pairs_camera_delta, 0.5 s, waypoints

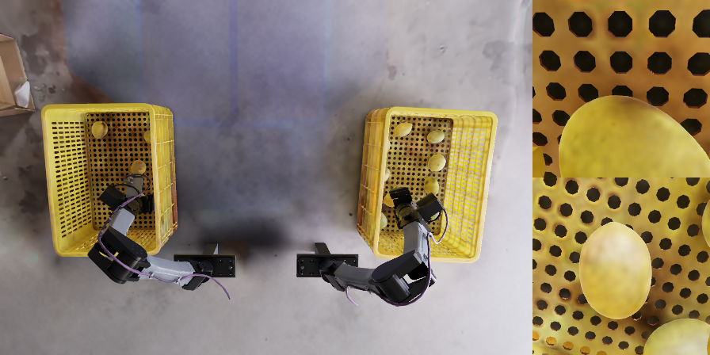R 476 97 1401, 15 -17 97, 30 95 12, 81. L -481 83 1474, -16 -13 98, 99 -2 16, 74. Camera 1500, 0 14 -99

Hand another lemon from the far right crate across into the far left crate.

R: position x=+11 y=-18 z=+85 rotation rx=+0.1 ry=-0.1 rz=-0.5 grip=+1 | L: grip=+15
